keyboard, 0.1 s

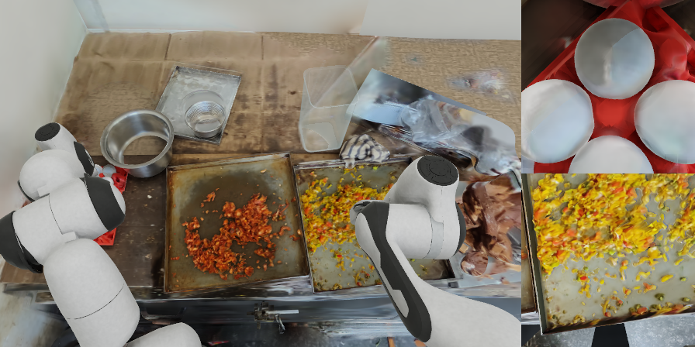R 299 844 316, -1 100 1, 100 1 -4, 78. L -585 1095 580, -1 100 2, 71 2 -71, 41. Camera 1164, -1 88 48, 100 1 0

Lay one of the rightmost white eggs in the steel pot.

L> r22 x1
